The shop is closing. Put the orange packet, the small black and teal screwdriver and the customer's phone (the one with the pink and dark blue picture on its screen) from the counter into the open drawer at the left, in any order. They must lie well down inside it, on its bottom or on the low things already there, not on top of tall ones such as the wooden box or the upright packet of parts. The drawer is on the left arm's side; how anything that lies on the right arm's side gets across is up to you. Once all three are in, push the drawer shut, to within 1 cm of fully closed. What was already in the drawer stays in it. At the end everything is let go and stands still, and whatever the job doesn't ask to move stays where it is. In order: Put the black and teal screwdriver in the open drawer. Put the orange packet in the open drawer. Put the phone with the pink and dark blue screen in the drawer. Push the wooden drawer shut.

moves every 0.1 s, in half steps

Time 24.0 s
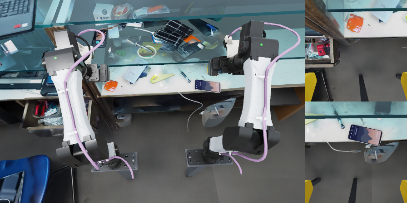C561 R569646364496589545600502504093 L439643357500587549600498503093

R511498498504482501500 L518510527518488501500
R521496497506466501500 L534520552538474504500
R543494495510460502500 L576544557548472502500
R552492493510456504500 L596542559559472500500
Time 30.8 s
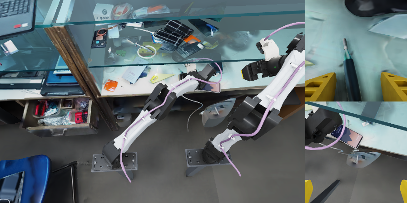C561 R599644362482584551595501532093 L544715415475556579595500530047

L500506498
L500506498
L500506498
L500506498
L500506498
L500506498
L500506498
L500506498
L500506498
L500504498
L500504498
L500504498
L500504498
L500504498500502500460
L500504498500502500460
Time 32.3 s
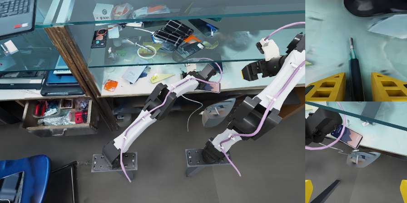C561 R599644362482584551595501532093 L544715415476556579596499530025

L498504498500500502476
L496504497500500502488
L496504497500500502488
L496504497500500502488
L498462498507500505490
L498418500515500507490
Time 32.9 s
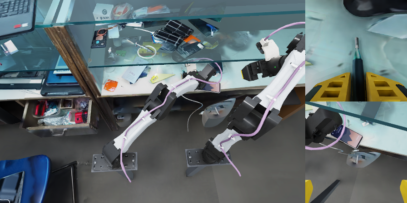C561 R599644362482584551595501532093 L545715415476556579596499529013

L498418500513500506490
L496422501513500506490
L495416479518494499490
L495412455521490493490
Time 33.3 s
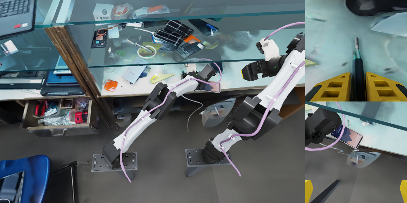C561 R599644362482584551595501532093 L543715413474556579596503529013

L497410420520490491490
L511410398518492487490
L496406382511496482490
L475402374504498478490
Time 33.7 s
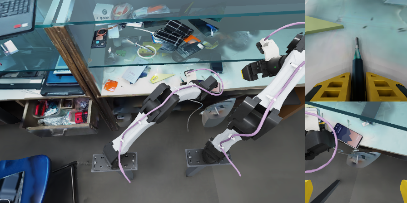C561 R599644362482584551595501532093 L540715394473558577596507528013

L433396377498498477490
L415392388494496475490
L396388405498492473490
L388392420500488474490
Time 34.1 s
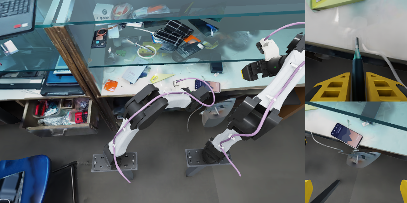C561 R599644362482584551595501532093 L523709372475568569596508527013

L375410438502486476490
L361424456503482480490
L350438473503478482490
L349444481505478485490
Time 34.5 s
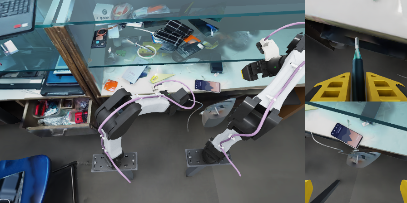C561 R599644362482584551595501532093 L501706362472574561594507534013

L351448481505480485490
L353450481504482487490
L356454486506482487490
L356458488506480487490
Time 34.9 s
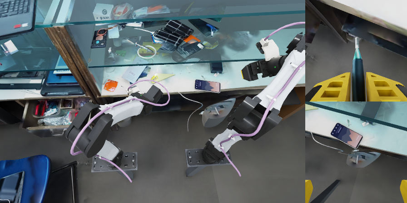C561 R599644362482584551595501532093 L470704355467580550587506549013

L353462493508476487490
L354464500510474488490
L351468503512468490490
L349470507514466490490
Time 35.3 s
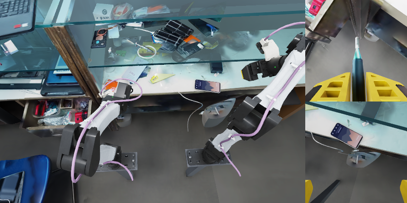C561 R599644362482584551595501532093 L446705351463585538575504566013

L343470514515460492490
L339468519519456495490
L331468526518456499490
L324466535518456503490
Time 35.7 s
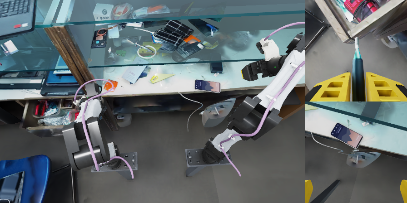C561 R599644362482584551595501532093 L420710344461590519551504586013

L315464548521458508490
L311466551520460512490
L311476549518464511490
L310482547514468513490
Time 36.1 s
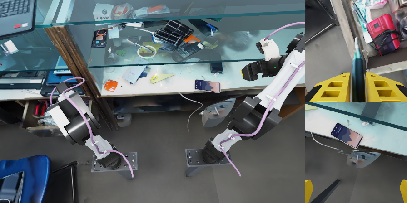C561 R599644362482584551595501532093 L391715344465593504523504597013

L312488543512470512490
L315492540511470510490
L302488542511468516490
L292486544510466522490
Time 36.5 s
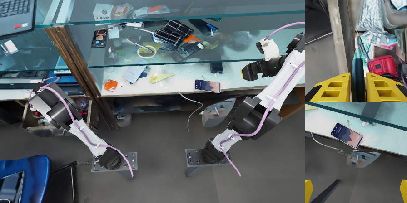C561 R599644362482584551595501532093 L367721348466594500508503600013

L312512547513466533490
L335538551511468542490
L389564542507476542490
L413570546507482542490
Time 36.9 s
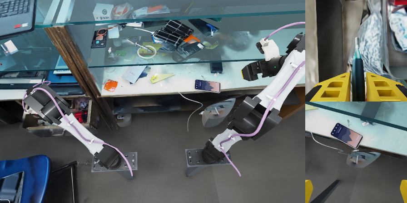C561 R599644362482584551595501532093 L347737353463593496494502600013

L435544538508490538490
L441520539509494532490
L447492536509496530490
L450482530508496528490
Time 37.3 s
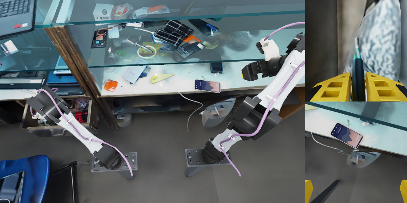C561 R599644362482584551595501532093 L346753353462592493492504600013

L450468530508496526490
L454462531506496525490
L455460529506496523490
L455460529506496523490
L455460529506496523490
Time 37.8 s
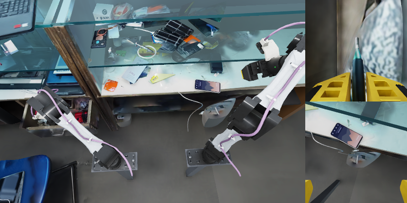C561 R599644362482584551595501532093 L346754353461592493492504600013

L455460529506496523490
L459460528507498521490
L468466523507498517490
L482476513504498511490
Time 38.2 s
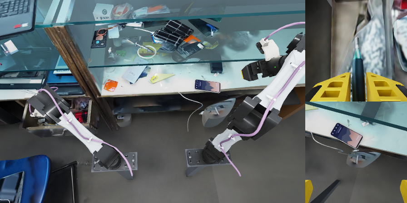C561 R599644362482584551595501532093 L341751356454588495491501600013

L489482504503498507490
L492484501
L494486501
L496488499
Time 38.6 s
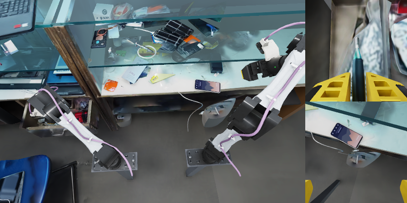C561 R599644362482584551595501532093 L341751356452588495490501600013

L496488499
L496488499
L496488499
L498488502
L498490502
L498490502
L498490502
L500492502
hold
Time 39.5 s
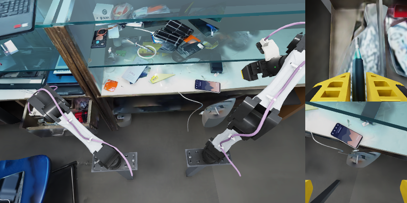C561 R599644362482584551595501532093 L340749357451587496490500600013

hold
L505506497
L505506497
L505506497498500498518
L504506499498500498518
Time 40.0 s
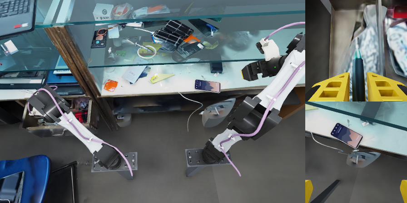C561 R599644362482584551595501532093 L340749357451587496490500600022

L502504498498500498515
L503504496
L503504496
L504506499
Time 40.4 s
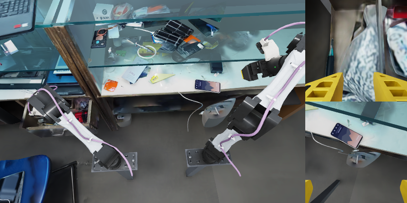C561 R599644362482584551595501532093 L340749357451587496490500600030

L511490494495500495500
L516476487493500491500
L521452485492502488500
L522428490494504487500
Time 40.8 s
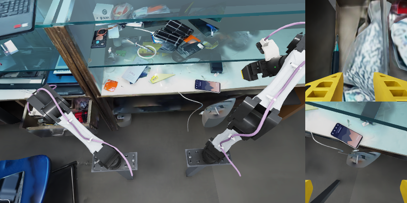C561 R599644362482584551595501532093 L342747355454589493490502600030

L533390487499510484500
L546362481500516478500
L565352487505528485500
L584360486507538493500
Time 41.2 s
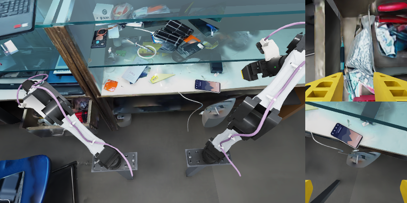C561 R599644362482584551595501532093 L346721355454589500497498600030

L622408484504548501494
L650448489499556504494
L669476494497560506492
L669476508502562511495
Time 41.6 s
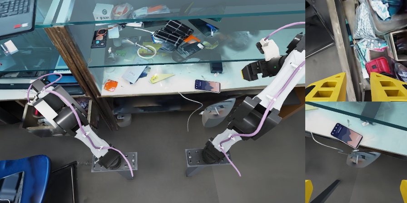C561 R599644362482584551595501532093 L371710349455589509520501598022

L660468513508562515494
L655462516511562518500
L652464528517562521500
L653470532518564523500
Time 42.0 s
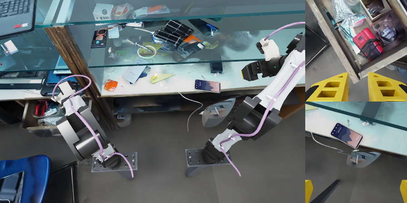C561 R599644362482584551595501532093 L399703349453584528551499586018

L653472544524566526500
L650472552530566529500
L646468571535570530500
L644464585541572531500
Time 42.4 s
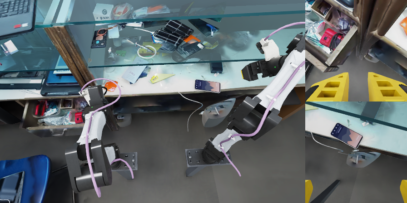C561 R599644362482584551595501532093 L427699357462572557581496559018

L610470608542564527500
L576476624545556522500
L533492627538540517500
L518506623532536514500
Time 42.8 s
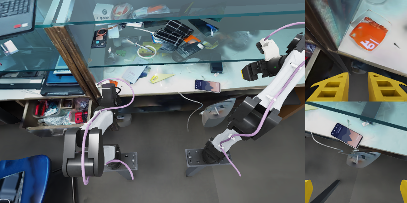C561 R599644362482584551595501532093 L439701371473561574594499535018

L507514590521524508500
L497516566513514504500
L498498548514510502500
L501484541514508502500
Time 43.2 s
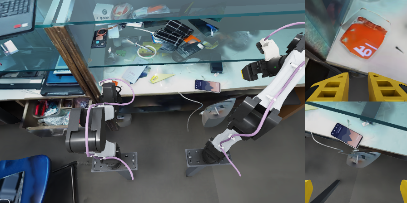C561 R599644362482584551595501532093 L439707377475561575595500531018

L502478535514508502500
L503480531512508502500
L504484527510508500500
L504486525510506500500
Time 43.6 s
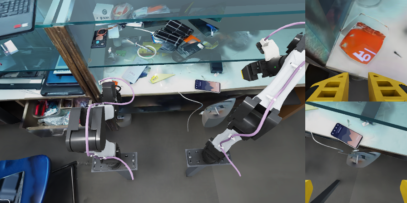C561 R599644362482584551595501532093 L438705379476559577595500530018

L502488523510506500500
L502492514506504501500
L501494508
L501496504
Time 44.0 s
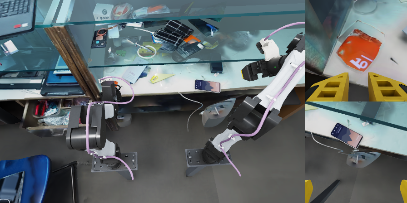C561 R599644362482584551595501532093 L439704381477556579596500528018

hold
hold
L500504498
L500504498
L500504498
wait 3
L491496519508486499500
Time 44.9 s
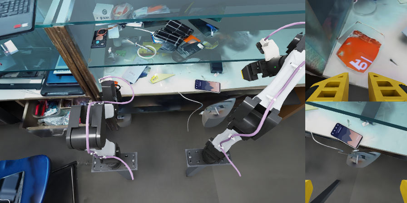C561 R599644362482584551595501532093 L439704382477556580596500528018

L479490539516474501500
L476496559518466503500
L480496570520464503500
L484502570515468505500
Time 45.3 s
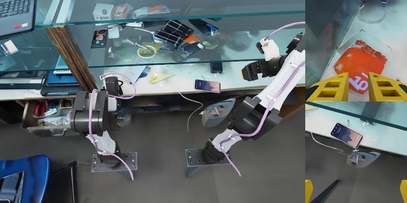C561 R599644362482584551595501532093 L437707391468553578592500538018

L483508564512472504500
L479508555508476503500
L478510549504482501500
L475514540498486500500
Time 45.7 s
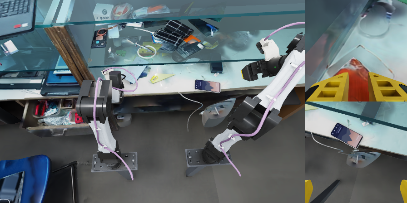C561 R599644362482584551595501532093 L435709400461551577589501545018

L472522534494486497500
L479536515485488493500
L481552495475490490500
L484546485477492490500
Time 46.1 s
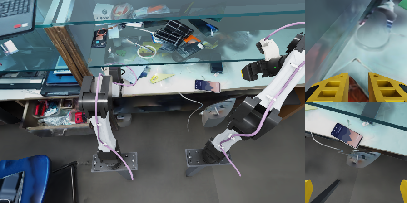C561 R599644362482584551595501532093 L433710407460552575588499547018

L488536488483492493500
L492538487483494493500
L494542487481496491500
L495540483483496493500
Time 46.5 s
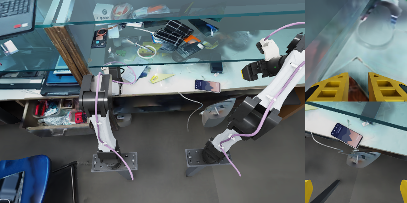C561 R599644362482584551595501532093 L433712408461556573588499548018

L493534483485496493500
L495530483488496496500
L494526485490496496500
L494524485490496496500
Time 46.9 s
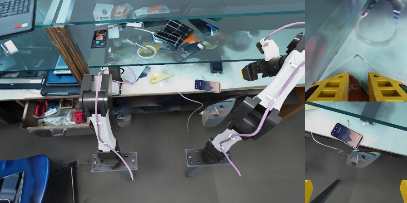C561 R599644362482584551595501532093 L433714408461558572588499548018

L494522485490496496500
L494518487492496497500
L496514489494496497500
L498514489494498499500
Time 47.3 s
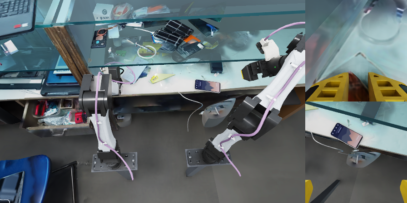C561 R599644362482584551595501532093 L432714407461559571587498549018

L498514489494498499500
L500514490494500501500
L500514490494500501500
L500514490494500501500
L500512490494500501500
L500512490494500501500
L499512492
L499510492
L499510492
L499510492
L499510494
L499510494
L499510494
L505516485494500499500
L512522478492500499500
L520524463492500499500
L527526450492500499500
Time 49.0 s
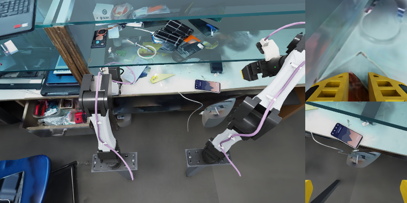C561 R599644362482584551595501532093 L432715407460559571587498550017

L529526436490498496500
L536524431488500496500
L535526435487502494500
L534526445489502494500
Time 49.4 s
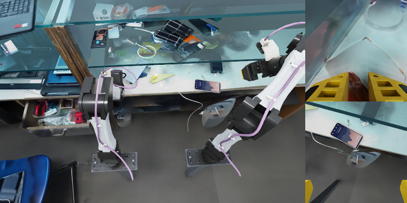C561 R599644362482584551595501532093 L434715400457557570585500552017

L527526458489504492500
L524524466489504492500
L523524471489506492500
L523524471489506492500
L523524471489506492500
L523524473489506492500
L523524473489506492500
L523524473489506492500
L526524466489506492500
L529524458489506492500
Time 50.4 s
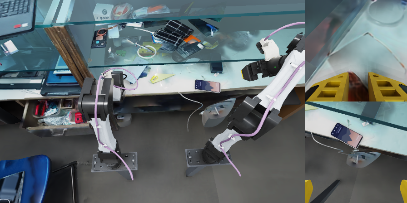C561 R599644362482584551595501532093 L435715398457558570585500553017

L529524460489506492500
L528524466489506492500
L515462484496506497500
L505402495502506500500
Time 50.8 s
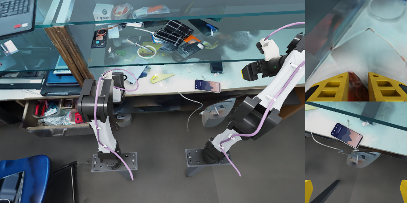C561 R599644362482584551595501532093 L435714395457560567585502553017

L507402497502506500500
L510406516512506500500
L514412523522506500500
L513414516527506498500
